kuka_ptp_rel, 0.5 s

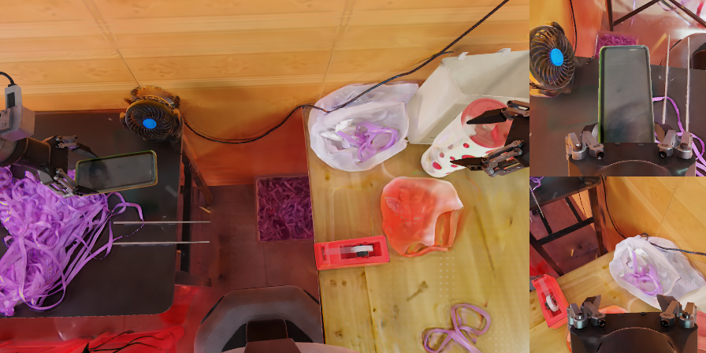R joints -52 -39 4 111 76 -13 -52, 384 -359 268, 32 39 -86, 84 -55 7, 80. L joints -75 -30 132 -93 -48 5 55, 438 334 116, 1 -34 -94, -100 -7 1, 78. Camera 174 3 796, 32 -3 -95, -9 -100 1

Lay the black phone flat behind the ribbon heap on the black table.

R: PTP_REL {A1 5.39, A2 4.73, A3 -13.89, A4 -13.61, A5 2.21, A6 8.56, A7 -6.87}
R: GRIP(80.4)
L: PTP_REL {A1 17.40, A2 -4.44, A3 -7.51, A4 28.29, A5 -3.97, A6 -14.87, A7 8.50}
L: GRIP(37.3)
